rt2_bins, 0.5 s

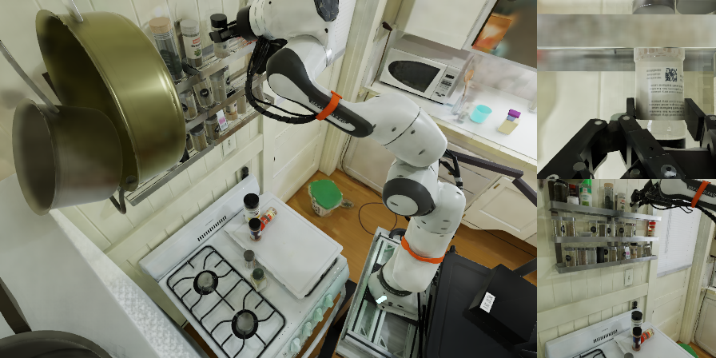R 727 -49 828, 89 -17 -41, 18 98 -1, 46. Camera 228 571 1165, 31 -55 -77, -87 -49 0

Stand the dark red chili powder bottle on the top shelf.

0 128 128 127 128 129 129 73
